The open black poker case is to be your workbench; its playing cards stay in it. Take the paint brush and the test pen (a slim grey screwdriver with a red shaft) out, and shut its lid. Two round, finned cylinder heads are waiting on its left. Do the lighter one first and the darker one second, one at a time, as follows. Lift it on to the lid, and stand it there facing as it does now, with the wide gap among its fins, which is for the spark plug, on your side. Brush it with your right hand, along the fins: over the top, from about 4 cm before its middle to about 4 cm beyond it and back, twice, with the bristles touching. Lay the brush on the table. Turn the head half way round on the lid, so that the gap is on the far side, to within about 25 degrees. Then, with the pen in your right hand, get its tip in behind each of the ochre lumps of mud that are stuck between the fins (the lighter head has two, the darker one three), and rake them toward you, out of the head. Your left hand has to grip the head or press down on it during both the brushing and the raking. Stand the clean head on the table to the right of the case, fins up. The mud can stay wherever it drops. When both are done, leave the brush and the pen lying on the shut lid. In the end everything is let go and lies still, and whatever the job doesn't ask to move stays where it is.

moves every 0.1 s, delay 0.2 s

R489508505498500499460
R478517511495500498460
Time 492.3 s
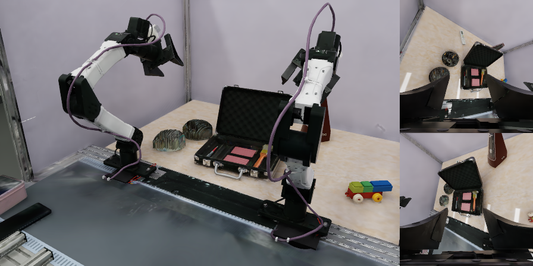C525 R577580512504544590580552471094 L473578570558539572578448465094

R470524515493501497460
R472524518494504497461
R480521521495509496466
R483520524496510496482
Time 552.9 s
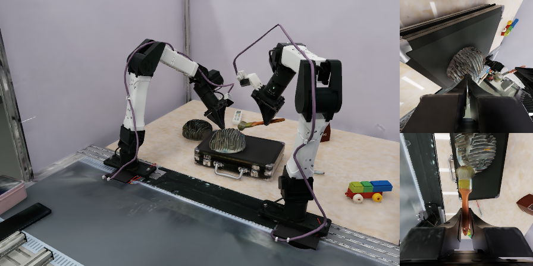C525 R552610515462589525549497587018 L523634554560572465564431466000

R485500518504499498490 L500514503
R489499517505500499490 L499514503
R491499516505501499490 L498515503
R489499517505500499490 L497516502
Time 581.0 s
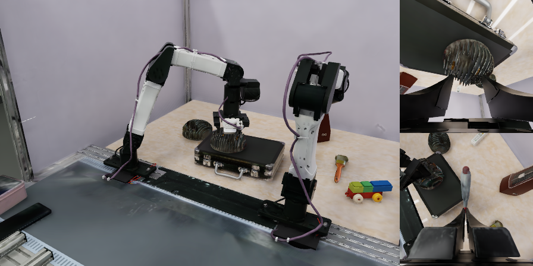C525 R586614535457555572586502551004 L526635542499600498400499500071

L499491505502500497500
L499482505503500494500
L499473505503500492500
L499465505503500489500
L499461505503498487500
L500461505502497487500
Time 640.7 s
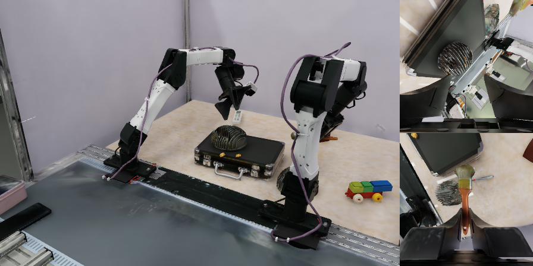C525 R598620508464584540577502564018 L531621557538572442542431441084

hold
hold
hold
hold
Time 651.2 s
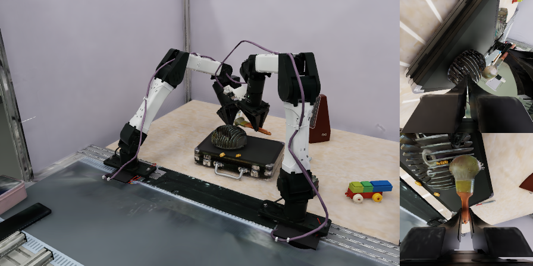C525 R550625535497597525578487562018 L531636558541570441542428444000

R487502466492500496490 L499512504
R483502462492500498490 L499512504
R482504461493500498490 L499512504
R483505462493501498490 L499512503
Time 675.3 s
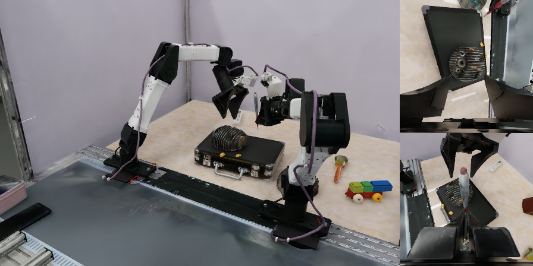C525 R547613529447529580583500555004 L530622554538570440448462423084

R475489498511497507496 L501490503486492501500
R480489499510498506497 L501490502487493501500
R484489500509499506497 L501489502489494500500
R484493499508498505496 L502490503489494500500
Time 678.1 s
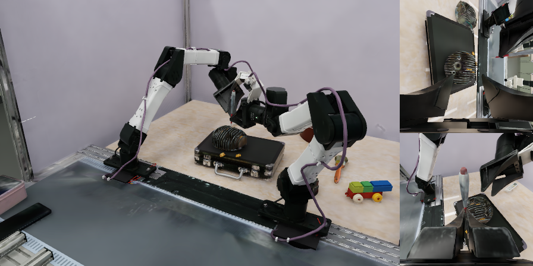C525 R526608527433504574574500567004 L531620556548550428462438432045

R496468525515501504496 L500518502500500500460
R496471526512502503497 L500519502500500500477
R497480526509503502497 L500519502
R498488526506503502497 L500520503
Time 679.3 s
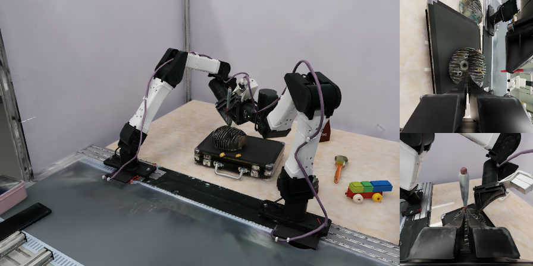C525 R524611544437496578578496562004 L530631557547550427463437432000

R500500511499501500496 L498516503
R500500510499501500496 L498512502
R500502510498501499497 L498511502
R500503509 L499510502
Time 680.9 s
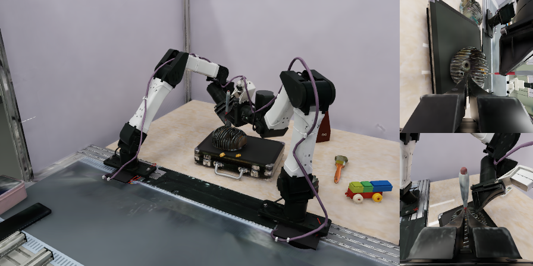C525 R523616547438501579579499562004 L530633557550545426463434435000

L498509504506502501500
L498509504505502501500
L498509504505502501500
L498509504505502501500
R500500500 L498511504506502501500
R500501499499500500497 L497513505506502501500
R500505499 L497513505506502501500
R500508500497500499497 L497513505506502502500
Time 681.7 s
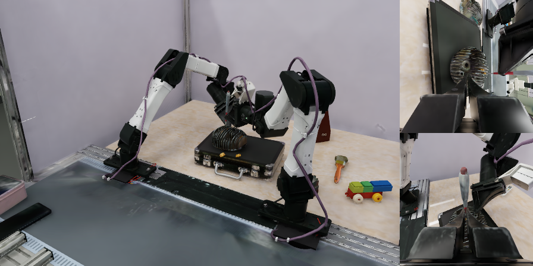C525 R523616547438502579579499562004 L530633557550545426463434435000

R500512500497500499497 L498513505506502502500
R500513501496500499496 L497513505506502502500
R500514501496500499497 L497513505506502502500
R500514501496500499496 L498513505506502502500
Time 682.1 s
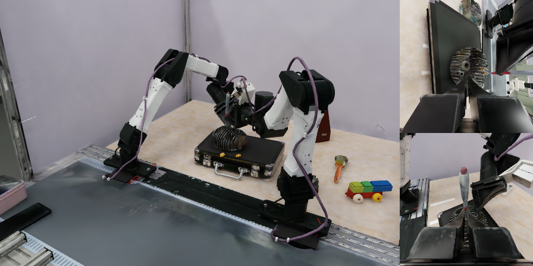C525 R523618547438504579579500562004 L530633557551545426463434435000

R499515500496499499497 L498513504506502502500
R499515500496499499497 L498513505506502502500
R496512496497497499497 L497513505506502502500
R494509491499495500496 L498513505506502502500
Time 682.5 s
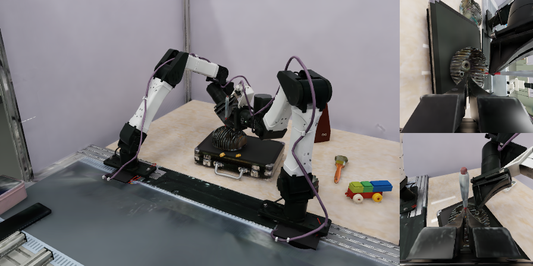C525 R523623548438508578579502562004 L530633557551545426463434435000

R491506487500493500497 L497513505506502502500
R490507484500492500497 L497513505506502502500
R489508482500491500497 L497513505506502502500
R487508479500490500497 L498513505506502502500
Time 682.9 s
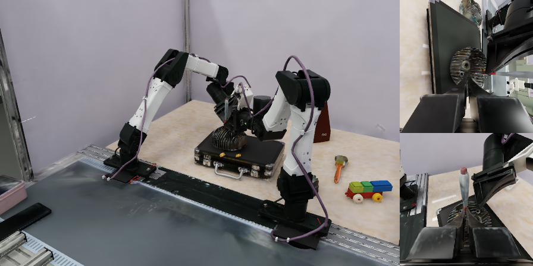C525 R523624547437509577578502563004 L530633557551545426463434435000

R486508478500490500497 L498513504506503502500
R485507476500489500497 L498513504506502502500
R482509473499487500497 L497513505506502502500
R479510470498485500497 L497513505506502502500
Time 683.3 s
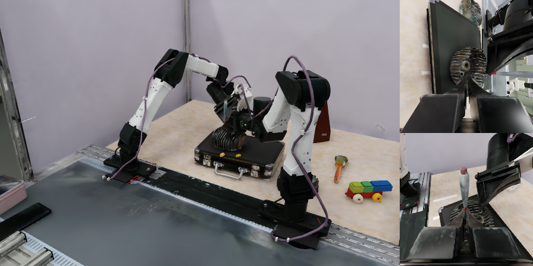C525 R522624546435508576576501565004 L530633557551545426463434435000

R477510467497483500497 L498513505506502502500
R474510464497482501497 L498513505506502502500
R473510462496480501497 L498513505506502502500
R472509460496480501497 L497513505506502502500
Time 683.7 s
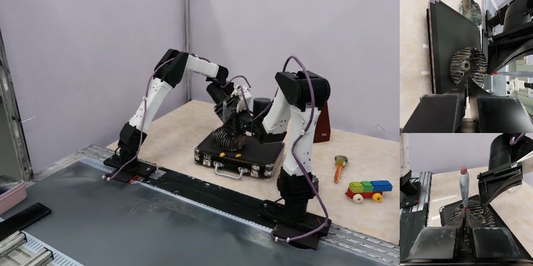C525 R521625544433508574574499567004 L530633557551544426463434435000

R474506462497481501497 L497513505506502502500
R475505463497481501497 L497513505506502502500
R476504463497482501497 L498513505506503502500
R477504465497482501497 L498513505507503502500
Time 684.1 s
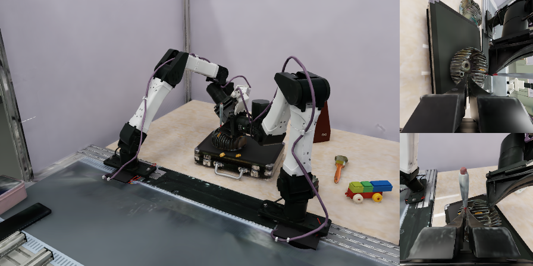C525 R517626540429508569570499572004 L530633557551544426463434435000

R478504464497482501497 L498513505507502502500
R479504465497482501497 L497513505506502503500
R488503474497488501496 L497513505506502503500
R494501481498493501496 L497513505506502503500
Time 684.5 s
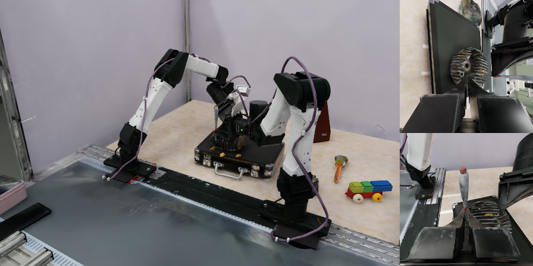C525 R512627535420509560560500580005 L530633557551544426462434435000

R496501484498495501496 L497512505506502503500
R497502486498496501496 L497512505506502503500
R498502487498496501496 L497512505506502503500
R498502487498497501496 L497512505506502503500
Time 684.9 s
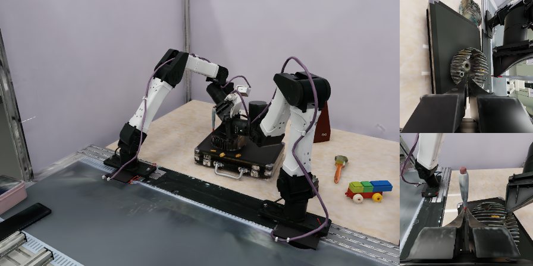C525 R510626533418508557557501582005 L530633557551544426462434435000

R499501489498497501496 L497512505506502503500
R499499494 L497512505506502503500
R499499498 L497512505506502503500
L497512505506502503500
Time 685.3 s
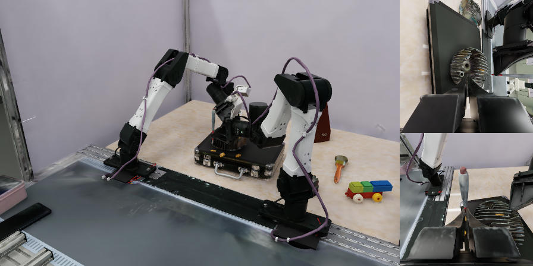C525 R510627530417509555555502583005 L530633557551544426462434435000

L497512505506502503500
R501502501 L497512505506502503500
R501502501 L497512505506502503500
R501502501 L497512505506502503500
L497512505506502503500
L497512505506502503500
R501482499507500502496 L497512505506502503500
R501462498513500504496 L497512505506502503500
R505450501517502505496 L497512505506502503500
R508443504519504506497 L497512505506502503500
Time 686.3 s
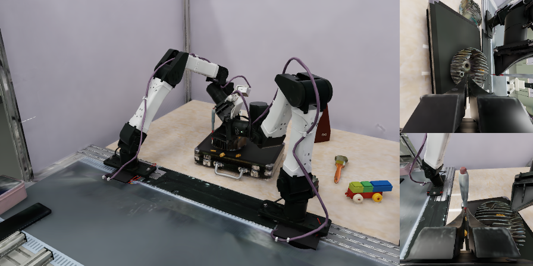C525 R510626530416508554555502584004 L530633557551544426462434435000

R517459516514509505496 L497512505506502503500
R524473528509514504496 L497512505506502503500
R531482538505518503497 L497512505506502503500
R533482544504521503496 L497512505506502503500
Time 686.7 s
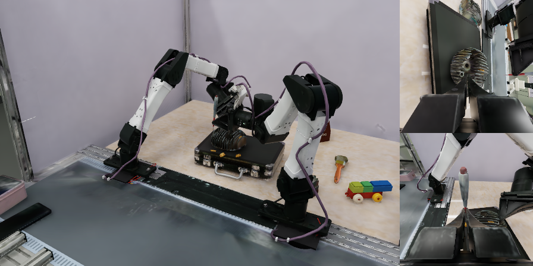C525 R513613530418496557557493582004 L530633557551544426462434435000

R533481547504521503496 L497512505506502503500
R532482545503521503497 L497513505506502503500
R526486535503517503496 L497512505506502503500
R522490530501514502497 L497512505506502503500
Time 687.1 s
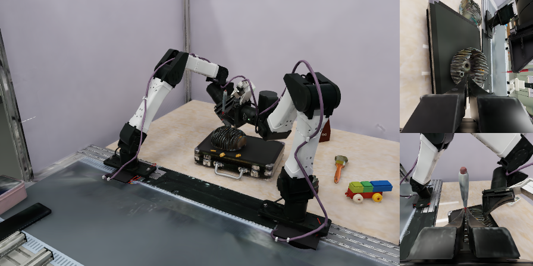C525 R522611541429494571571493570004 L530633557551544426462434435000

R519494527500513502496 L497512505506502503500
R515493523501510502496 L497512505506502503500
R512498518500508501497 L497512505506502503500
R509503514498505500496 L497512505506502503500
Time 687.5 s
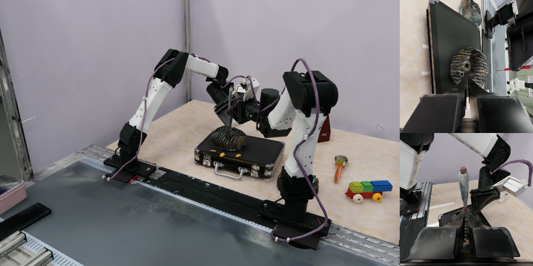C525 R526610547437494578578494563004 L530633557551544426462434435000

R507501512499504500497 L497512505506502503500
R506503511498504500496 L497512505506502503500
R505502511498504500497 L497512505506502503500
R505503511498504500497 L497512505506502503500
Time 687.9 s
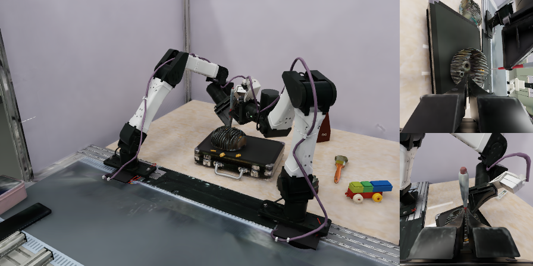C525 R527613547438497579579496562004 L530633557551544426462434435000

R505504511498503500497 L497512505506502503500
R505504511498503500497 L497512505506502503500
R505504511498503500496 L497513505506502503500
R505501510499503500497 L497512505506502503500
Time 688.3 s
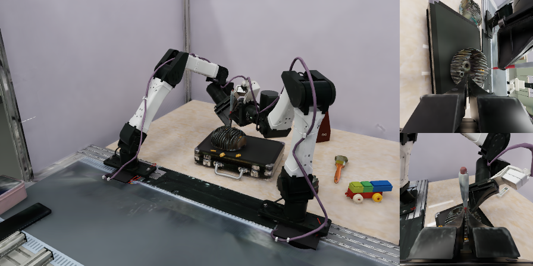C525 R527615548439500579579498561004 L530633557551544426462434435000

R504497510 L497512505506502503500
R504495510501503501497 L497512505506502503500
R505494510502503501497 L497512505506502503500
R505493510502503501497 L497512505506502503500
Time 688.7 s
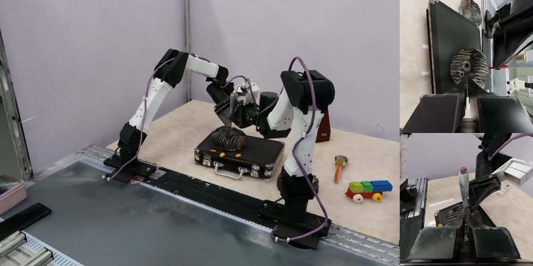C525 R528618548439502579579499561004 L530633557551544426462434435000

R505493510502503500496 L497512505506502503500
R504492509502503500497 L497512505506502503500
R502494506 L497512505506502503500
R501498503 L497512505506502503500
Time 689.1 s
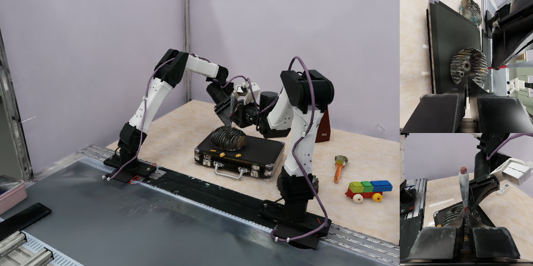C525 R528617549440502580580499560004 L530633557551544426462434435000

R501502501 L497512505506502503500
L497512505506502503500
L497512505506502503500
L497512505506502503500
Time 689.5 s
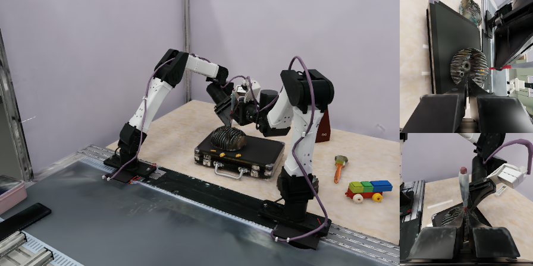C525 R529616551441501581581498559004 L530633557551544426462434435000

L497512505506502503500
L497512505506502503500
R499500499 L497512505506502503500
R498501498499499500496 L497512505506502503500
R498504498 L497512505506502503500
R498508499497499500497 L497512505506502503500
R498510499497499499497 L497512505506502503500
R498512500496499499497 L497512505506502503500
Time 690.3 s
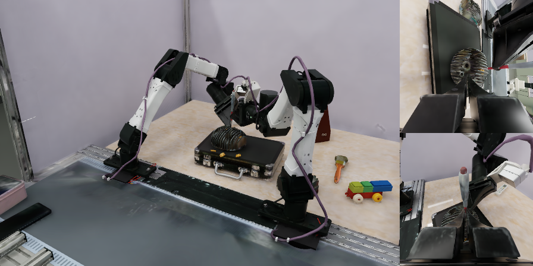C525 R529617550441502581581499559004 L530633557551544426462434435000

R498513500496499499497 L497512505506502503500
R498514500496499500496 L497512505506502503500
R497514499497499500497 L497512505506502503500
R496512498497498500497 L497512505506502503500
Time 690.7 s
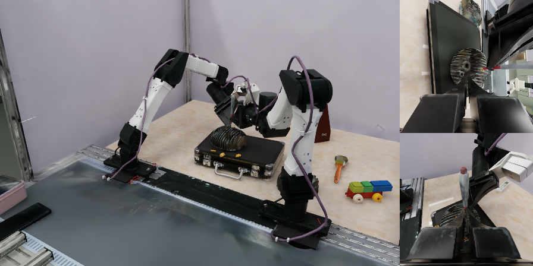C525 R529621551441506581581501559004 L530633557551544426462434435000

R493508493499496500496 L497512505506502503500
R490504489500494500497 L497512505506502503500
R488503485501492500497 L497512505506502503500
R486504482501491500497 L497512505506502503500
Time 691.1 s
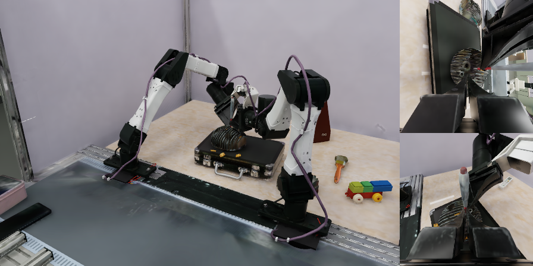C525 R528624551441509580581502559004 L530633557551544426462434435000

R485505480500490500497 L497512505506502503500
R483506477500489500497 L497512505506502503500
R483504476501489500497 L497512505506502503500
R482505474501488500497 L497513505506502503500
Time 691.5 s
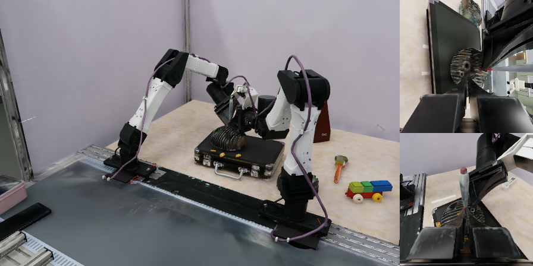C525 R527624549438509578578503562004 L530633557551544426462434435000

R479505471501486501496 L497512505506502503500
R476506468500484501497 L497512505506502503500
R474507465499482501497 L497512505506502503500
R472508464498481501497 L497512505506502503500
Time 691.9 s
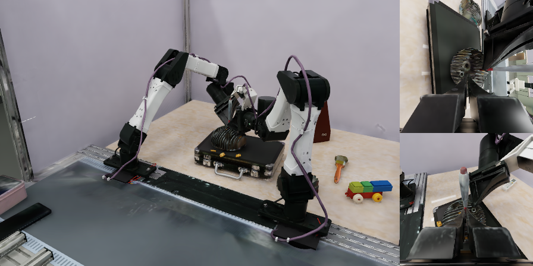C525 R526624548437508577577501563004 L530633557551544426462434435000

R470508462498480501496 L497512505506502503500
R469508460497480501497 L497512505506502503500
R469507459497479501497 L497512505506502503500
R469506458497479501497 L497512505506502503500
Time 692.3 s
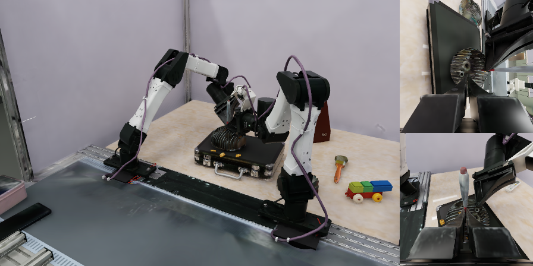C525 R524625545433507574574500568004 L530633557551544426462434435000

R472504460497480501497 L497512505506502503500
R471504459497479501497 L497512505506502503500
R474504462497481501497 L497512505506502503500
R475505462497481501496 L497512506506502503500
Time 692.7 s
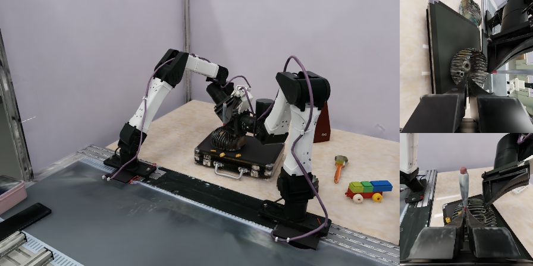C525 R520625542428507569569500573004 L530633557551544426462434435000

R476505462497482501497 L497512506506502503500
R475505461497481501497 L497512506506502503500
R476505462496482501497 L497512506506502503500
R477505463496483501497 L497512506506502503500
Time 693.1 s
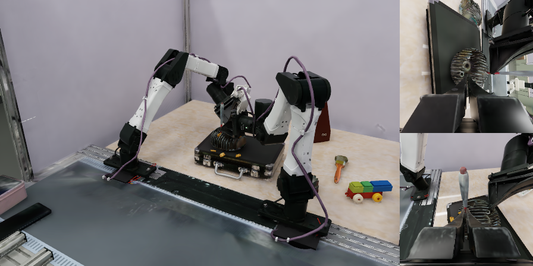C525 R517625539423507564564499577004 L530633557551544426462434435000

R485503471497487501496 L497512505506502503500
R490503477498491501496 L497512505506502503500
R493503480498493501496 L497512506506502503500
R495503483498495500496 L497512505506502503500
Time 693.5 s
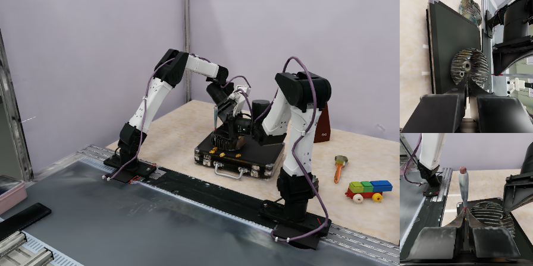C525 R512625533416507554554501584005 L530634557551544426462434435000

R496503484498495500496 L498512506506502503500
R497502485498496500496 L497512505506502503500
R496502485499496501496 L497512505506502503500
R497501487499497501496 L497512505506502503500
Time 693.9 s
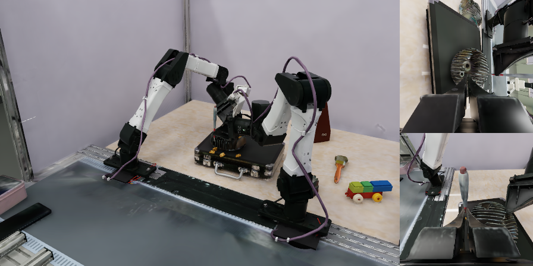C525 R511626532415508553553502585005 L530634557551544426462434435000

R498501492 L497512506506502503500
R499498498 L497512506506502503500
R500497501 L497512505506502503500
R500497501 L497512505506502503500
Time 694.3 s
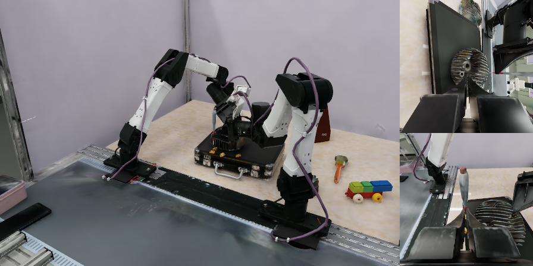C525 R511627528414509550550503586004 L530634557551544426462434435000

R500498501 L498512505506502503500
R500498501 L497512506506502503500
L497512506506502503500
L497512506506502503500
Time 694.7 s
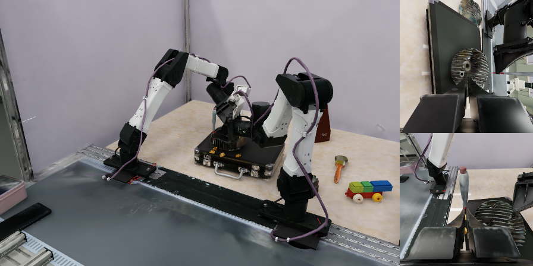C525 R510626528414508550550503586004 L530634557551544426462434435000

L498512505506502503500
L497512505506502503500
L497512505506502503500
R501486499505500501496 L498508503506502503500
R501470498511500503496 L499503501506502503500
R501464498513500504497 L499501501506502503500
R507460500515502504496 L499493501508502500500
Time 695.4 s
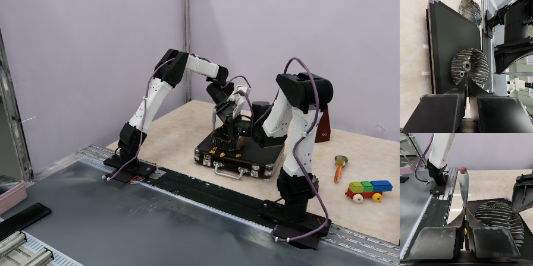C525 R511624528414505550550501586004 L530634557551544426462434435000

R512464503513505504496 L500484501510502498500
R524476509509510503496 L500475501512501496500
R535484515506515502496 L500467501511501493500
R544493520503519502496 L500462498508500493500
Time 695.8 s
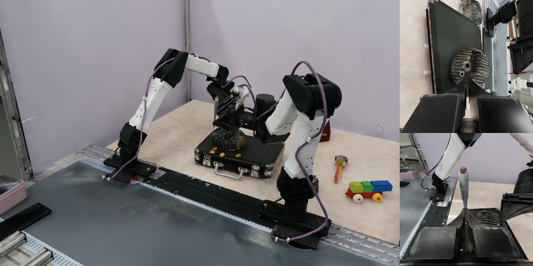C525 R512611527414493551552490585004 L530634557549549427461438432000

R546498522501521502496 L502458491504501492500
R546497522500521502496 L503460480499502496500
R547496523501522503496 L503462472496503498500
R546496522501522503497 L504464464493505501500
